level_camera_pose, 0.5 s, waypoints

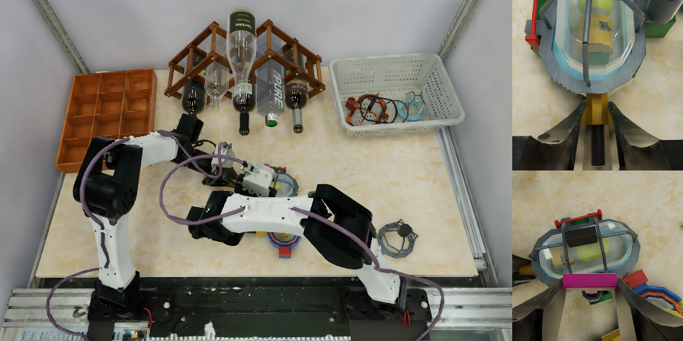R -18 846 405, 40 38 83, 89 4 -45, 46. L -94 933 485, 88 45 -17, -20 2 -98, 20. Camera 957, -3 87 48, 100 4 0
R495711351540538583589504455046 L477733371588545483480502402020

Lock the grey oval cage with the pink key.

R497712351523538590597502475000 L477733371588545483480502402000
